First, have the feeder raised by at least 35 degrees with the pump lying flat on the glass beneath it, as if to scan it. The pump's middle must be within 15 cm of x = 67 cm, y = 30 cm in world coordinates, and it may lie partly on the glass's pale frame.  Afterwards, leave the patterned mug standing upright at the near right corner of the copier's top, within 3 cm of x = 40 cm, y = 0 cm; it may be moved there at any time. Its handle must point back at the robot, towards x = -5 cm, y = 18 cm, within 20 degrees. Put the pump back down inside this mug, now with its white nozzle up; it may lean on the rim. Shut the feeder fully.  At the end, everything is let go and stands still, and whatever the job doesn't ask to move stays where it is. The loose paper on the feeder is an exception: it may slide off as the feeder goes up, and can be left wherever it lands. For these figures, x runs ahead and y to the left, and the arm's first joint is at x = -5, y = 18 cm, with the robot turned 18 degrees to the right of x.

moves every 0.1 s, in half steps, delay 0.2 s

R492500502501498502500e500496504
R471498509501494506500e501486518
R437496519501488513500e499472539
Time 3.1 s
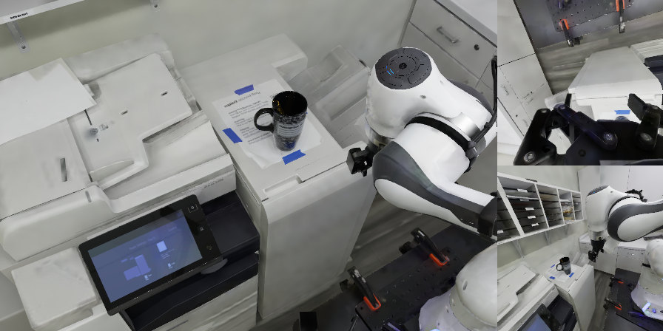C554 R566687382522595522406527478089e629608276

R395496529500482521500e497454568
R353494536498476529500e489438600
R317494542497472536500e476424630
R289498544495472540500e459420653
R267504545492472543500e439420669
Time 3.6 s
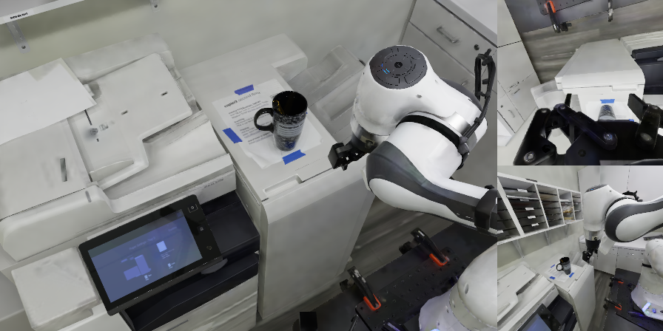C554 R545685388504596528407514465089e627602288

R252512544493476545500e413428681
R242522543493478545500e390442685
R240534539495482544500e367460681
R246546536497484543500e349480669
R255558533497488540500e333500652
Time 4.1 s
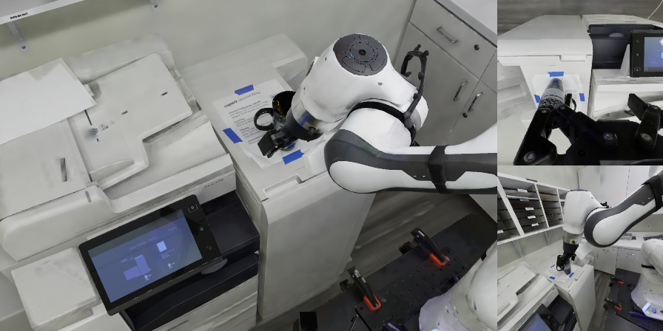C554 R503686394471592526415488449089e614593313

R268568528501490538500e326518631
R286574523505492534500e324536607
R307574516509492532500e330548585
R331572509511494528500e343556562
R357564506512494525500e361558543
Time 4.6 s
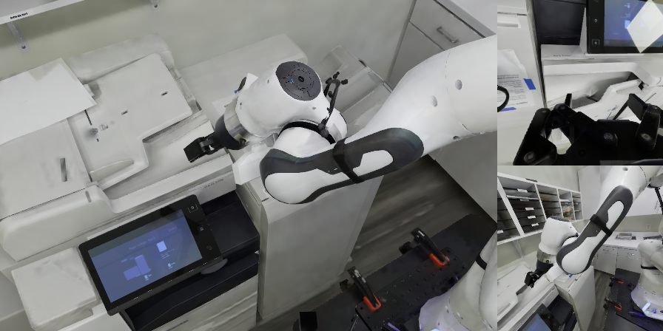C554 R468697396450583525424472442089e591593332

R383554503512496521500e382556527
R408540503510496517500e409548517
R435522506507498512500e436536508
R459506509505500509500e463522503
R475494509505500504500
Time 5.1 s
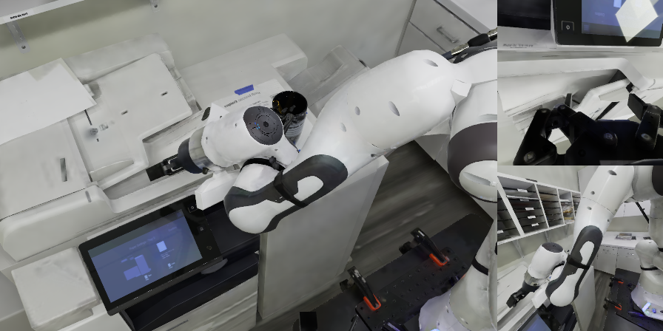C554 R449709395440575527430467437089e571601339

R485488506
R490488503
R494490506
R497492506
R496494505
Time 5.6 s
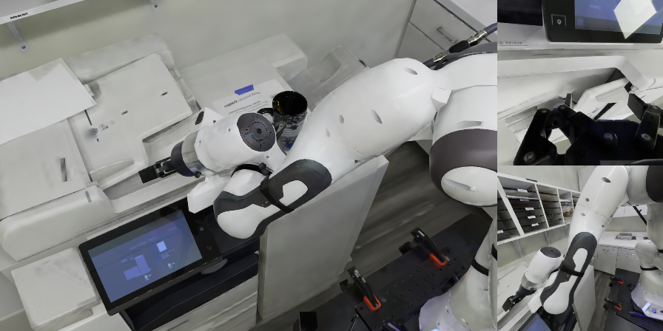C554 R446709395439574528430466437089e567603340

R497496502
hold
hold
hold
hold
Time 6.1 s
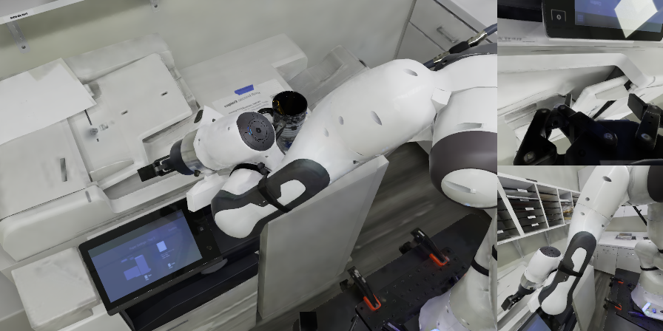C554 R445708396438573529430467436089e567603339

R493512504501500502460
R486522508503498505460
R476538514506498506460
R467550518507496508460
R461558520508496510460
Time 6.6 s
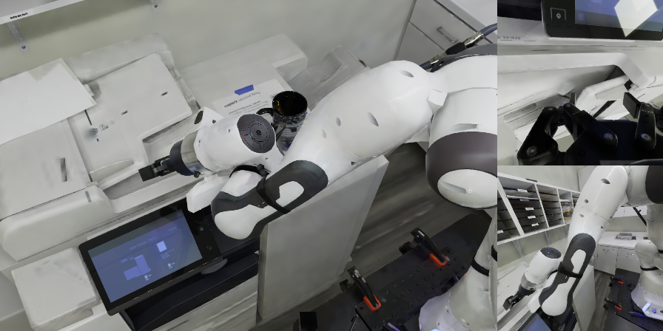C554 R445710396437572530431466436068e565605340

R455560523508494510460
R451560523508494510460
R447558525505494509460
R443554525504496507468
R438552525500496504477
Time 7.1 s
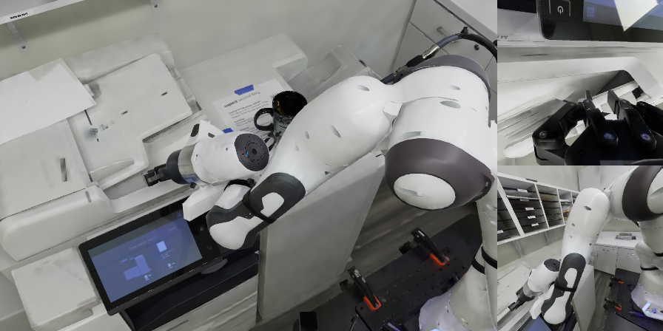C554 R439721400433567532434467433023e555614344

R438548525499498503486
R438544525499498503495
R447532525
R456522524
R468500525
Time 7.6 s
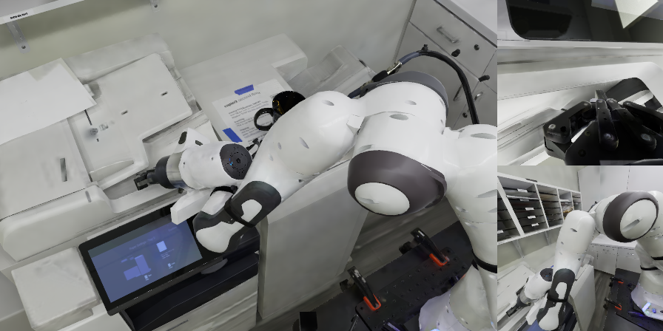C554 R430729404432566533435467432000e548623348

R476480523
R481452524
R482424529
R479392537496498500500
R477358545
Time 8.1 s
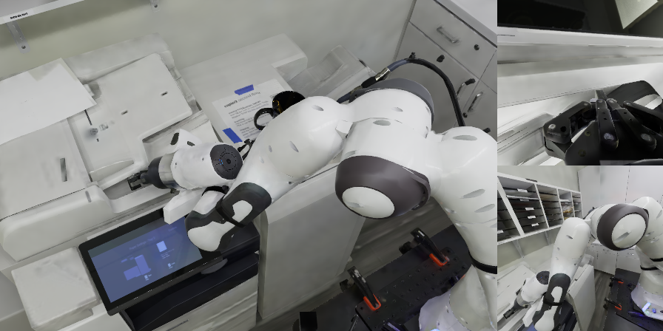C554 R427732405433567532434467432000e546627349

R475358546498500505500
R474360549503502510500
R469342556504502511500
R470356553505502513500
R472366552505502513500
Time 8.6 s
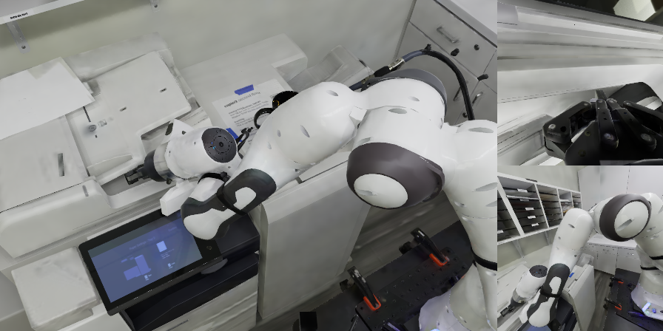C554 R427727405436572528433468433000e549623350

R468344561505502513500
R470356558505502513500
R470364558506502515500
R465344565506502515500
R468358561507502512500
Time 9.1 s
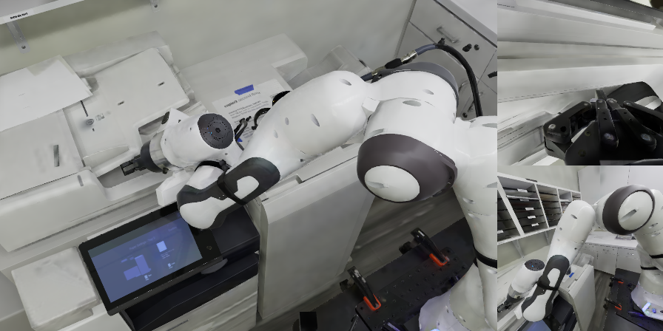C554 R426719407436572527433466433000e553619351

R470368560507502512500
R465348568507502512500
R467362564507502512500
R468372561508502514500
R464356571508502514500
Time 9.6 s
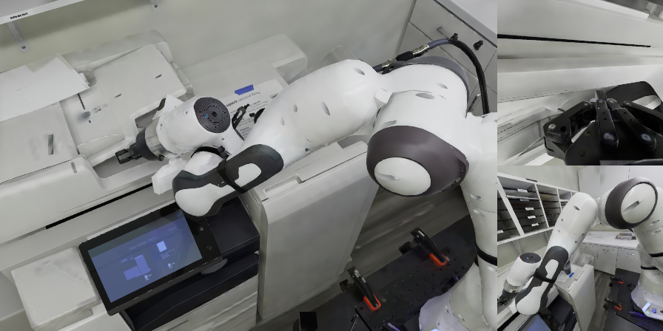C554 R425712409437573526433466434000e555617351

R468370566507502512500
R462350576506504510500
R467362573507504512500
R469378568507504512500
R467370576507504512500
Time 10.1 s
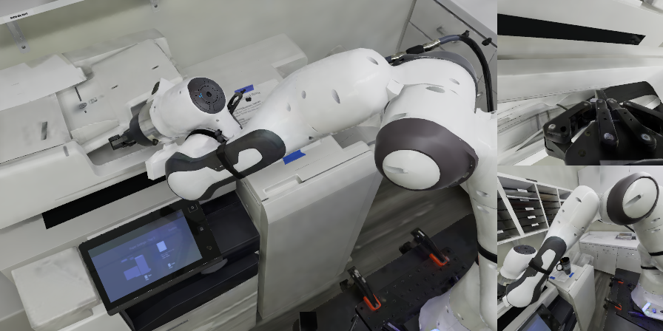C554 R422703412437573526433466434000e557616352

R462356583504502511500
R465366581504502511500
R472380573506504510500
R470378581504504511500
R465368590503504510500
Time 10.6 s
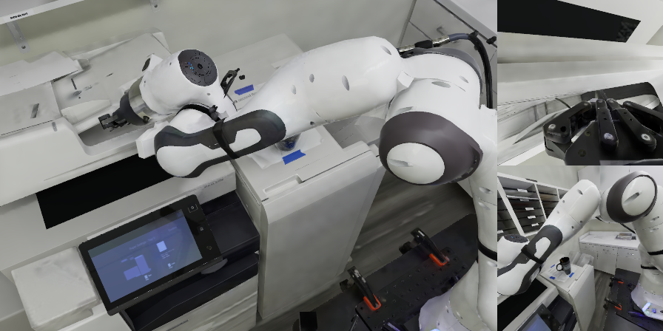C554 R419693417437573525434465434000e559615354

R467376585504504511500
R461368595504506511500
R460368600504506511500
R465386590504504511500
R463386594504504511500
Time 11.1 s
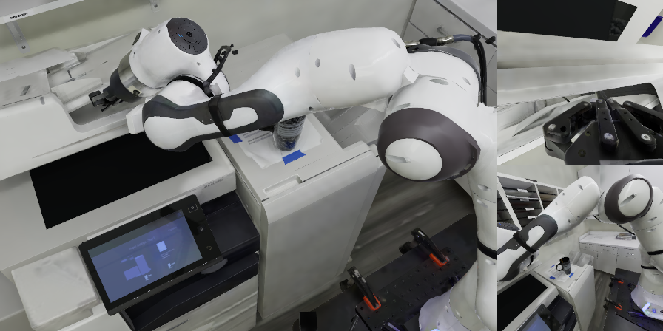C554 R416682423438575524433465434000e558617355

R463390594504504511500
R460390598504504511500
R458390601504504511500
R460398598504504511500
R464406591504504511500
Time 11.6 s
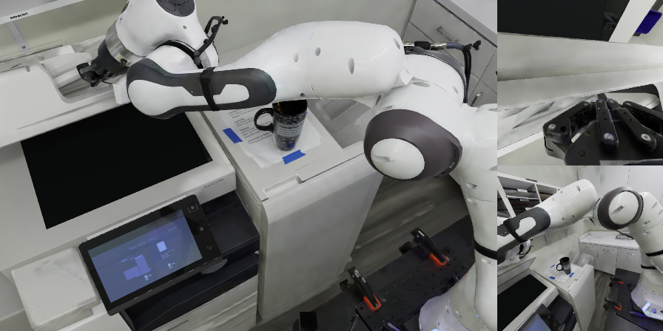C554 R412672431439576523432465435000e555622359

R471422576505504513500
R478436563507502512500
R485446552507502512500
R490454544506502510500
R495458540506504510500
